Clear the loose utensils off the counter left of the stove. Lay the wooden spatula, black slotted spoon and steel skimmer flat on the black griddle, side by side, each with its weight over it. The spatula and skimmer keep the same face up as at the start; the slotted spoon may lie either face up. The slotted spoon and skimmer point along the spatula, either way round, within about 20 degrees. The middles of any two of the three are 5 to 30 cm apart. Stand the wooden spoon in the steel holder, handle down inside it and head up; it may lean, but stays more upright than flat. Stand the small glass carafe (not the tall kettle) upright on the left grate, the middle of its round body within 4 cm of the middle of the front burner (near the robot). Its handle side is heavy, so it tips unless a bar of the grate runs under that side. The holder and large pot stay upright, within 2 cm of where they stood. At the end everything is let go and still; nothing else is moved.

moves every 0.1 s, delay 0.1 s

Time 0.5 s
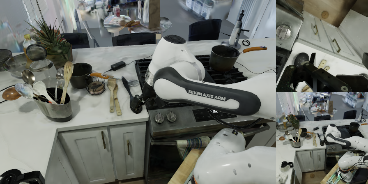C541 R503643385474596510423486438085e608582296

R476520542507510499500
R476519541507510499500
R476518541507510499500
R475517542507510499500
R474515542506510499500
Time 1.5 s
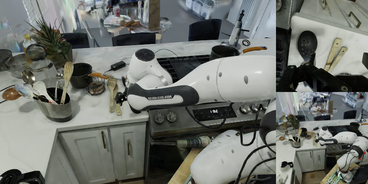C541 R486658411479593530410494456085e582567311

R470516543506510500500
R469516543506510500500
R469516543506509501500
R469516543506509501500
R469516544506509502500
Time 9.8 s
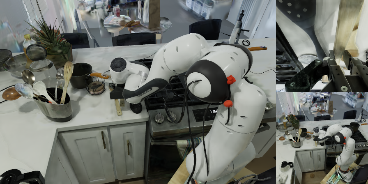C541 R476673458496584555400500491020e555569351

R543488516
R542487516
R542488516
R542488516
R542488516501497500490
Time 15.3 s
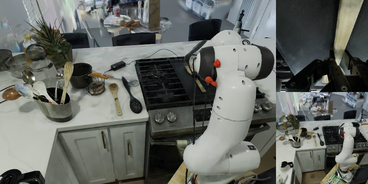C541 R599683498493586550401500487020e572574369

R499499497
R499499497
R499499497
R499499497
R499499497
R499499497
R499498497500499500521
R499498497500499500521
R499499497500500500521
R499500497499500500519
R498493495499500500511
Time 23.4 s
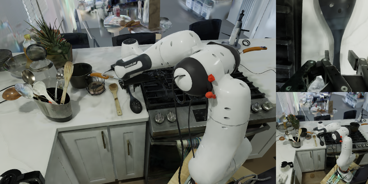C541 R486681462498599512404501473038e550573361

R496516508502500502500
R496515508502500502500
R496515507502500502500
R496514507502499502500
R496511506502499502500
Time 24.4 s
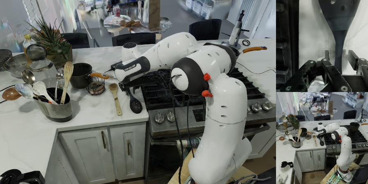C541 R486687463498599512404501473038e548575364

R499505503501500501465
R500503501501500501475
R500501500500500500481
R501501500500500500481
R501501500500500500481
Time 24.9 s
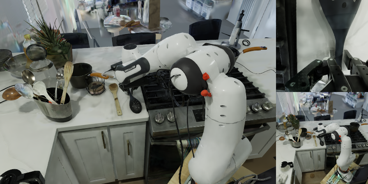C541 R485688464496599514404500473020e548575364

hold
R502492499
R503483498
R506470496
R508457495
R517450495
R525448496
R534458500
R540468502497501500490
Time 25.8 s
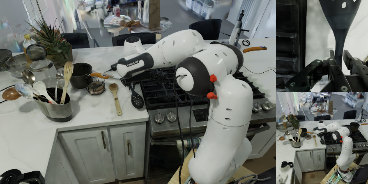C541 R489677465496599516404500474020e552572360

R544480504497502500490
R545488504497502500490
R545492504497501500490
R543492503497501501490
R542491504497501501490
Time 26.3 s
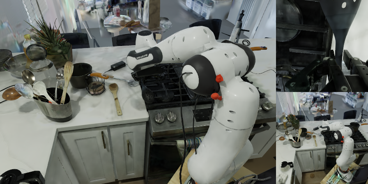C541 R504672470497599516403501476020e556570358

R542490504497501501490
R542490504
R541490504498501501490
R541490504
R540490504498501502490
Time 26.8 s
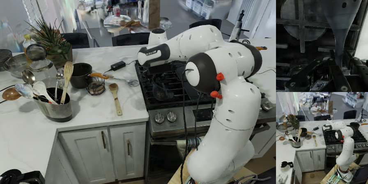C541 R523672476498599515402502478020e559570358

R540490505498501502490
R540490506498501502490
R540490506498501502490
R539490507498501502490
R538491508498501501490
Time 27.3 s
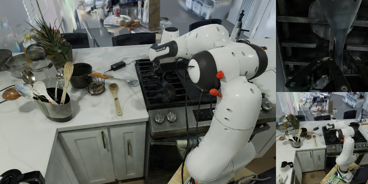C541 R540672480498599515402501481020e562570359

R538491510498501501490
R537491511497501501490
R537492514497501502490
R537492515497501502490
R538493516497501502490
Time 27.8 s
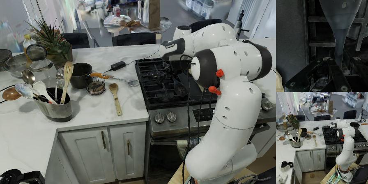C541 R555671483499599515401502483020e565570360

R538493517497501501490
R537493517497501501490
R537493517497501502490
R537493518497501502490
R537493518498501502490
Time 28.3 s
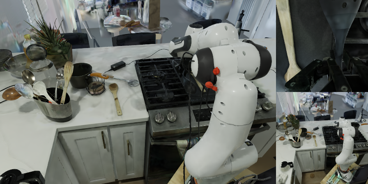C541 R573671489500599515401502486020e567572365

R537493518
R537493518498500502490
R537493518497501502490
R537492519497501502490
R537492520497501502490
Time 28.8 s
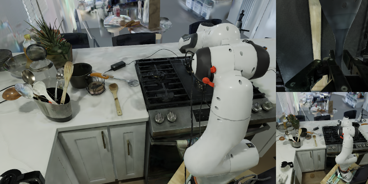C541 R588671494500599515401502488020e569574370

R537494520498500502490
R538495520498500502490
R536502519498500502490
R532506517498500503490
R521506514498500503490
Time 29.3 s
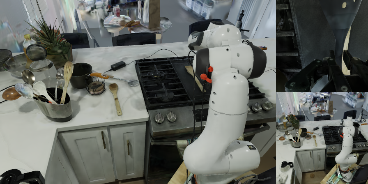C541 R606672499501599514400502491020e573579378

R514509512498500503490
R507509510498499502490
R504508508498499502490
R503507508
R503504508
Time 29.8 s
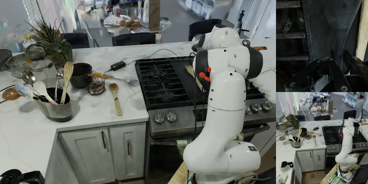C541 R613677501501599513400502491020e575583383

R502503507
R501502507
R500502507
R500502508
R500501509
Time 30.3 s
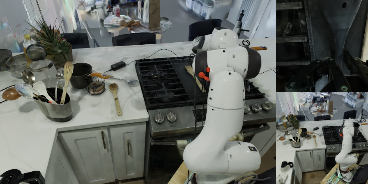C541 R614682501501599511400502491020e576585385

R500499509
R499497508
R498496507
R498496507
R498496506
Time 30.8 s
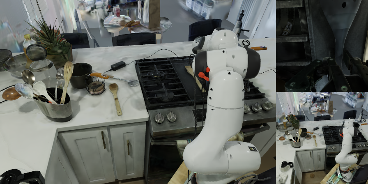C541 R615682502500599512400501491020e576586386

R498497504
R498498502
R498499499
R498499498
R498499497
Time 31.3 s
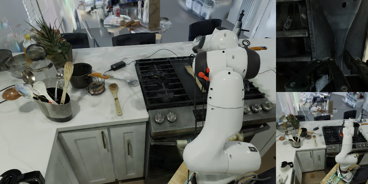C541 R615682504500599513400501491020e576586386

R499499498
R499500498
hold
hold
R500500499500500500518
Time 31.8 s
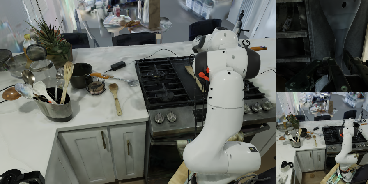C541 R614682504499599512400500491020e576586386

R500499499500500500518
R500500499500500500518
R500500499500500500510
R498491498
R497482498
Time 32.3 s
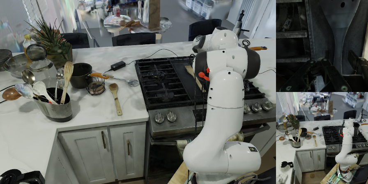C541 R614682504499599512400500491038e576586386

R491470496500499500500
R486461495500498500500
R476463493500495500505
R467469492500493499505
R460481492500491498500
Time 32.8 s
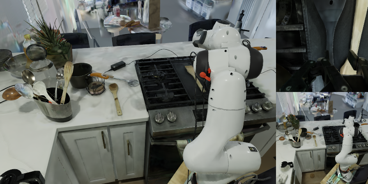C541 R610671504496599513401498488041e576584383

R456492492500489498500
R455499490500488498500
R456502489500488498500
R458501489500488498500
R458500490501488498500
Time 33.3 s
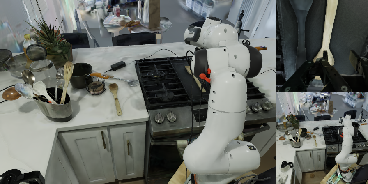C541 R592668504493599513404497474043e572581380

R458500491502488497500
R458500491502488497500
R458500492503489497500
R459500494503489498500
R460501494503488498500
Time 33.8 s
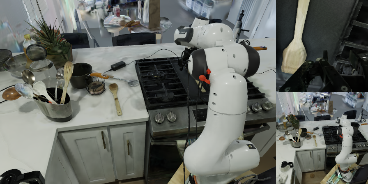C541 R574667502490599511409496460043e568579378

R460501495503488498500
R460501495503488497500
R459501496504489497500
R459501496504489497500
R459501496504488498500
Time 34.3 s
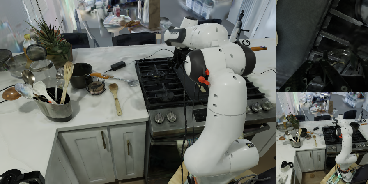C541 R559667501488599511415495447043e565579377

R460501496504488498500
R461501497504488498500
R460500498504489498500
R460500499504489498500
R459500500504489498500
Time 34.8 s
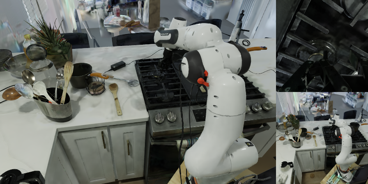C541 R540667500485598510425495434043e562579376

R459501502504489498500
R459502504504489498500
R459505506504489498500
R458508507504490498500
R458510508504490497500
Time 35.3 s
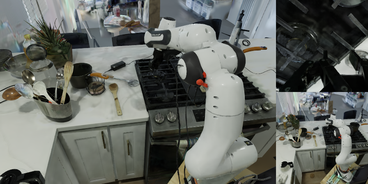C541 R525666498482598509435495424043e559579376

R457512508504490497500
R457512509504491497500
R457513510504491498500
R458514510504492498500
R458515511504492498500
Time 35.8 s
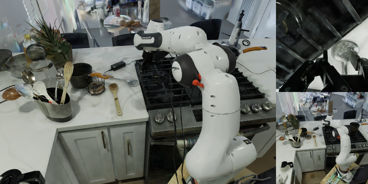C541 R506669496481598507446495416043e554583379

R458516511504492498500
R457517511504493498500
R460518510504494498500
R469515511504495498500
R474514511504496498500
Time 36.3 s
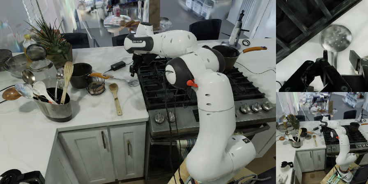C541 R490673496480598505454495411043e549588383

R478512511505497498500
R481511510504497498500
R482510510504498498500
R484509509504498498500
R486509509504498498500
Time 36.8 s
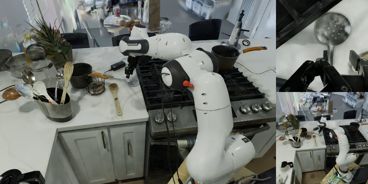C541 R483676496479598505457496410043e546591386

R488508508504499498500
R488508508504499498500
R488508508504499498500
R490507508504499498500
R492507508504499497500
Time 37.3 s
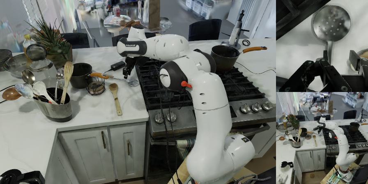C541 R480678497479598505459496409043e545593387

R495506508504500497500
R496505507504500498500
R496505507503500498500
R497504507503500498500
R497504506503501498500
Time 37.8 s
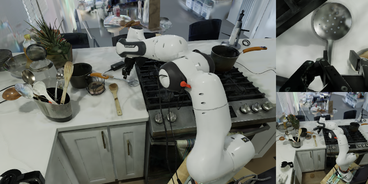C541 R479678497479598506460497408043e544594387

R498504505
R499502503
hold
R502499501
R502499500
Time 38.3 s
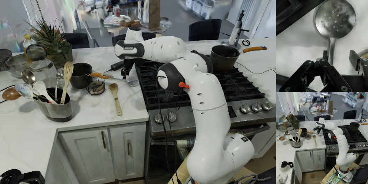C541 R477680499481598508460500409043e543595387

hold
hold
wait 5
R500506500500500500490
R500513502500500500490
R499520503500500500492
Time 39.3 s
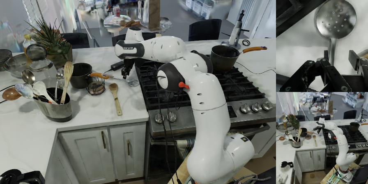C541 R478680499481598509459500409037e543595388

R499523503
R498522503
R498518503
R498512502
R498510502
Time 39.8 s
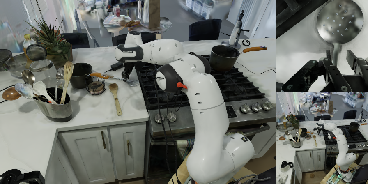C541 R477686500481598508459500409033e542597389

R498509502
R498510502
R498509501
R499507501
R499504501
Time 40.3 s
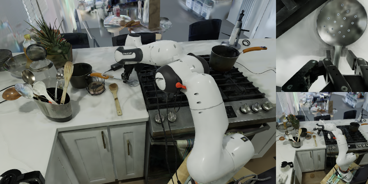C541 R477689500481598508459500409033e541599390

R499503501
R499502501
R499502501
hold
hold
hold
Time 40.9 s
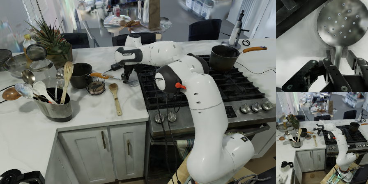C541 R477690500481598509458500409033e541599390

R500500500500500501468
R500500500500500501468
R500500499499500500471
R500501499499500500480
R501501499499500500487
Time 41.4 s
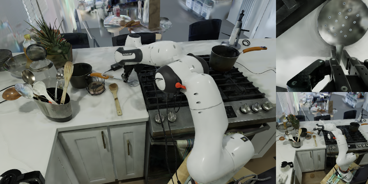C541 R477690501481598509458500409013e541599390

R501501498499500500488
R501501498499500500488
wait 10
R503497495499501499490
R505493492498502497490
R505490487498504496490
R505488484498507496490
R504485483500509495490
R504482481500510495490
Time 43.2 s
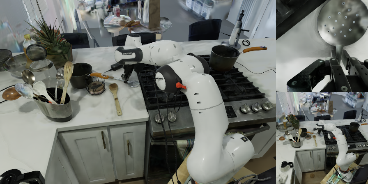C541 R477690498482598506456497410013e541598389

R507477479501511495490
R510472478502510495490
R514467478503509496490
R517462478504508498490
R521460479504508499490
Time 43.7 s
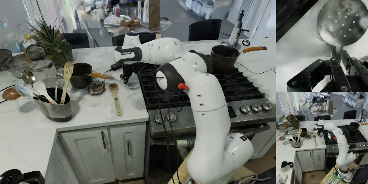C541 R478686491485599505447496415013e542592384

R523460480505508499490
R529463483505509500490
R533467485505510500490
R539474491506511500490
R542479497506512501490
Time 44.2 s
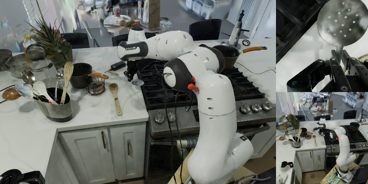C541 R486676485486599506441497419013e546583376

R545484501506513501490
R546487505506514501490
R546488506505514501490
R544488507505514501490
R543487508506514502490
